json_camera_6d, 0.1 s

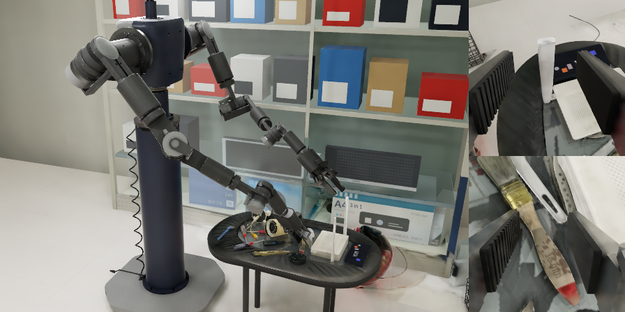R 259 317 1805, 47 64 61, 71 14 -69, 38. L 392 132 1835, 60 73 -33, -68 26 -68, 49. Camera 947, 0 -94 -34
{"right": {"position": [0.259, 0.317, 1.805], "rotation": [0.527, -0.756, 0.388, 0.707, 0.137, -0.694], "gripper": 0.038}, "left": {"position": [0.392, 0.132, 1.835], "rotation": [0.413, -0.637, -0.651, -0.683, 0.256, -0.684], "gripper": 0.049}}

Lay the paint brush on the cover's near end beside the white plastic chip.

{"right": {"position": [0.258, 0.323, 1.808], "rotation": [0.529, -0.756, 0.385, 0.706, 0.140, -0.694], "gripper": 0.039}, "left": {"position": [0.392, 0.132, 1.835], "rotation": [0.413, -0.637, -0.651, -0.682, 0.257, -0.684], "gripper": 0.051}}
